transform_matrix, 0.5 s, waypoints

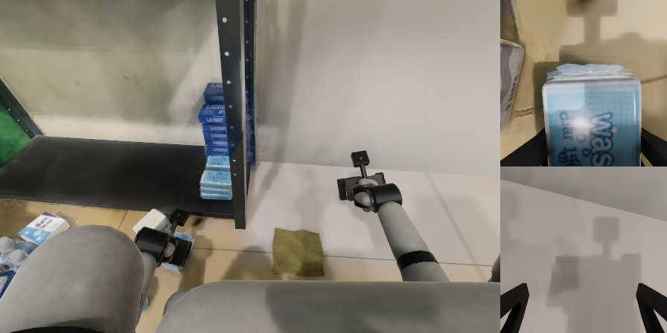R 584 -287 30, 73 -13 -68, 3 -97 22, 89. L 386 272 -55, 33 -9 -94, -27 -96 0, 51. Base. Camera 64 58 662, 69 0 -73, 1 -100 0
right matrix: 0.688 0.029 0.725 0.584 0.181 -0.974 -0.133 -0.287 0.703 0.223 -0.676 0.030; gripper: 0.089
left matrix: 0.903 -0.270 0.334 0.386 -0.252 -0.963 -0.095 0.272 0.347 0.002 -0.938 -0.055; gripper: 0.051
base: 0.000 0.000 0.000

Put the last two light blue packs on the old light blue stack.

right matrix: 0.687 0.030 0.726 0.584 0.183 -0.974 -0.133 -0.287 0.703 0.224 -0.675 0.030
left matrix: 0.810 -0.485 0.330 0.399 -0.462 -0.874 -0.149 0.268 0.361 -0.031 -0.932 0.024; gripper: 0.010
